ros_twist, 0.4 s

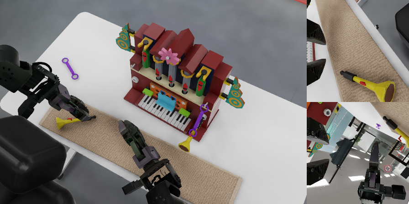R 387 11 174, 44 89 11, -52 15 84, 31. L 371 162 110, 24 -53 -81, 56 76 -33, 31. Camera 5 -327 1204, 42 25 -87, 51 -86 0

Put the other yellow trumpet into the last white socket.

right_twist: {linear: {x: -0.001, y: 0.003, z: 0.003}, angular: {x: 0.00, y: 0.00, z: 0.00}}
right_gripper: {position: 0.033}
left_twist: {linear: {x: -0.095, y: 0.192, z: -0.081}, angular: {x: 0.70, y: -0.26, z: -0.33}}
left_gripper: {position: 0.032}
